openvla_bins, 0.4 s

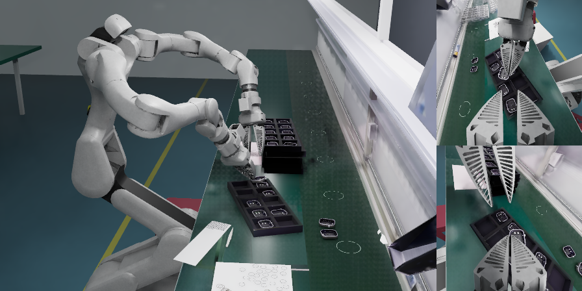R 125 113 1909, 46 58 67, 83 -2 -56, 2. L 139 29 1982, 7 98 -20, -93 13 33, 38. Camera 870, 0 -94 -34

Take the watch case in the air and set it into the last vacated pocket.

149 143 95 140 157 143 0 127 113 141 127 118 127 84
